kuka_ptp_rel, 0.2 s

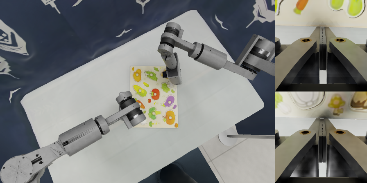R joints -39 90 67 -69 30 123 -22, 432 -224 20, -18 -28 -94, 88 -47 -3, 0. L joints 0 90 -2 -74 -90 75 30, 416 62 16, 0 4 -100, -89 46 2, 0. Camera 312 63 838, 20 -11 -97, -49 -87 0

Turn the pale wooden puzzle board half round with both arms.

R: PTP_REL {A1 1.74, A2 0.23, A3 -0.68, A4 3.24, A5 0.15, A6 -1.50, A7 -4.36}
L: PTP_REL {A1 0.74, A2 -0.25, A3 -1.34, A4 -1.38, A5 0.23, A6 1.05, A7 -4.54}
